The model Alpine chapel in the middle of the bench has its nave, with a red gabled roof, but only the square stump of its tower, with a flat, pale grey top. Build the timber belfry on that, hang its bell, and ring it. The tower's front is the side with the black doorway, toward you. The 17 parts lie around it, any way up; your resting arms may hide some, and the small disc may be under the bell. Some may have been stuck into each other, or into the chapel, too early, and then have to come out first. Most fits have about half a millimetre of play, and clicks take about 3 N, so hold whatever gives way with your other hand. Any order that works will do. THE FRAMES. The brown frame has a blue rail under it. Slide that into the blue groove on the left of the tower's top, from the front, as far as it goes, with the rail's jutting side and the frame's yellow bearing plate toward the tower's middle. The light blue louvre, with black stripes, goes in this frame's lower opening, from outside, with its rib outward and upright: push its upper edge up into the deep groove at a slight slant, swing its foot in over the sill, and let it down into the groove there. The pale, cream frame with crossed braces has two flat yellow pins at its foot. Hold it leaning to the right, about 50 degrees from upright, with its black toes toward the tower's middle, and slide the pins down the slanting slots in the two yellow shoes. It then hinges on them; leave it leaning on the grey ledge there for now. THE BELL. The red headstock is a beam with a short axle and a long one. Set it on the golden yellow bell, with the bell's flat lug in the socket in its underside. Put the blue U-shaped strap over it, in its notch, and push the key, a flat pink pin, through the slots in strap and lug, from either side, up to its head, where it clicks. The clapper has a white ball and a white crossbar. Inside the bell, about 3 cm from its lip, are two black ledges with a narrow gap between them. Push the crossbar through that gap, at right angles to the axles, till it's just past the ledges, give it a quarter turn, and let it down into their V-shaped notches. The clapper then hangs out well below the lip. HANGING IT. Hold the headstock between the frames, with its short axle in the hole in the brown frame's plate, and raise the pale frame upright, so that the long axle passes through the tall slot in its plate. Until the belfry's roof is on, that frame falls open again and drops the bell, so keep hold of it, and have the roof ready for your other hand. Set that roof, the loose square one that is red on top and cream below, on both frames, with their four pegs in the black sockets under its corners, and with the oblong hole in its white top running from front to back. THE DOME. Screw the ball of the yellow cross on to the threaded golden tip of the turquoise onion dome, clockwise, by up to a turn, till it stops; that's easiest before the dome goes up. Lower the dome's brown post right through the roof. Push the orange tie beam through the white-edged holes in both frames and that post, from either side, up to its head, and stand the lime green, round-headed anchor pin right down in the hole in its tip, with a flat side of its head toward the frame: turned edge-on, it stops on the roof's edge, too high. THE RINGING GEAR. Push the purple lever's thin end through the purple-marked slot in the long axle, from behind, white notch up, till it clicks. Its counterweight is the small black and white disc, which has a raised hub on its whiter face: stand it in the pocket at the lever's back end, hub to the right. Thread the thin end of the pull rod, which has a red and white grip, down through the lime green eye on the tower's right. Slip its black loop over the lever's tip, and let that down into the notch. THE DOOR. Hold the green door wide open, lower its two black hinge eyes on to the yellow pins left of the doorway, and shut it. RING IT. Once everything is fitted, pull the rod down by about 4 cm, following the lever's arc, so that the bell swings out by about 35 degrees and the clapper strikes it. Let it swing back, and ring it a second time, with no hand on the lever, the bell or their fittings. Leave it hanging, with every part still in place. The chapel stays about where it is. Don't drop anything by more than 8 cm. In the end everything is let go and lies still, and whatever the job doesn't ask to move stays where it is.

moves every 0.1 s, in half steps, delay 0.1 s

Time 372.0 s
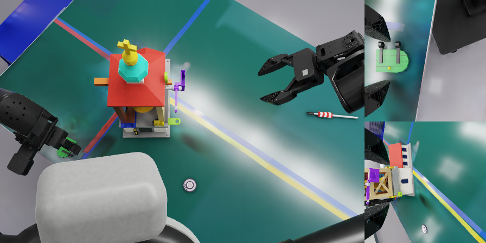C572 R549722343430572495498491400071e593649264 L404777316500600500411500546071e356650290

hold
hold
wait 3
L500500500500500502460
L500500500500500502460
L502500500500500500460
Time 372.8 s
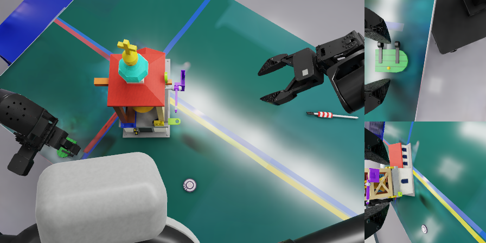C572 R549722343430572495498491400071e593649264 L404777316500600500411500546046e356650290

L500500500500500500460
L500500500500500500460
L500500500500500500460
L498500500500500500460
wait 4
R479496478498506498460 L502474498497496496490
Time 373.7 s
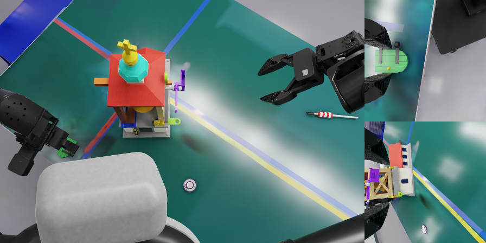C572 R548722343431572496497491400068e594649261 L404776315500600499411501546043e355650289

R457490458495512497460 L504448497495492495490
R464488462496508499460 L505456503499492496490
R462488463496508501475 L509474502498488492490
R456490456494514499487 L511482492493482487490
R444486446494514499494 L511482492493480487490
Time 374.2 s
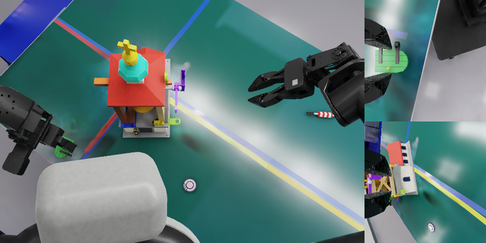C572 R540720334431573500486487402023e597647253 L406769313507600495407508537043e352648285

R441486449496514499500 L511482494493480487490
R439488451495514497500 L513484491493478487490
R439490451495512497500 L511484492493478487490
R434494458496512499500 L513484491493478487490
R432500465494514499500 L514484489491480485490
